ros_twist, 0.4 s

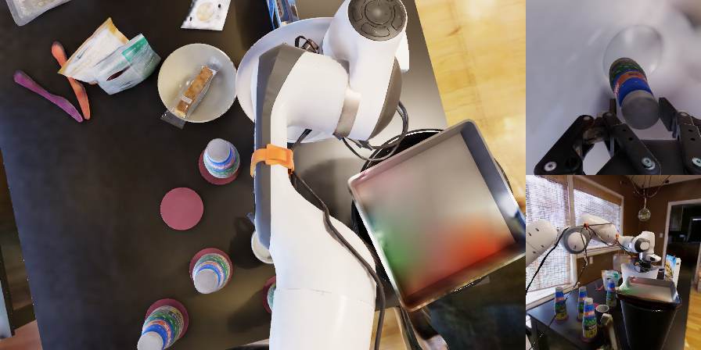R 752 -177 207, -1 1 -100, 65 76 0, 49. Camera 519 -25 1153, 8 -3 -100, -2 -100 3

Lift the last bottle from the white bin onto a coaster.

twist: {linear: {x: 0.000, y: 0.001, z: 0.005}, angular: {x: 0.01, y: 0.00, z: 0.01}}
gripper: {position: 0.001}
